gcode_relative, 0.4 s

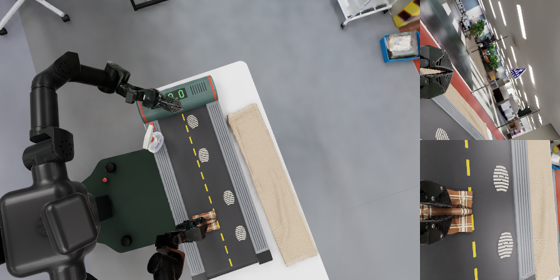R 426 -176 85, 58 0 -81, 0 -100 0, 12. L 452 341 212, 84 -54 4, -48 -78 -39, 0. Camera 490 21 1477, 4 12 -99, 97 -25 1

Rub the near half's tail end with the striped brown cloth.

T1 G91 G1 X-6.3 Y58.9 Z-0.1 A-0.2 B0.2 C1.9 S0.0
